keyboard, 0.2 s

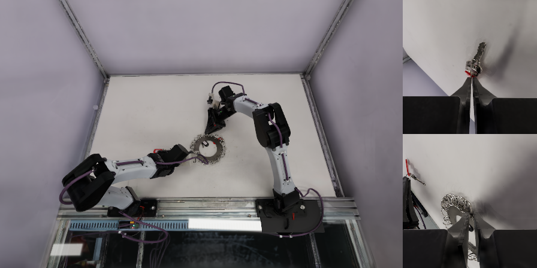R 16 931 540, -72 68 -11, 65 72 23, 8. L -187 917 418, -6 73 68, 4 68 -73, 2. Camera 951, -1 87 49, 100 1 0

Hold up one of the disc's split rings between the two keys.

R> r1 x8 L> a1 r6 x2
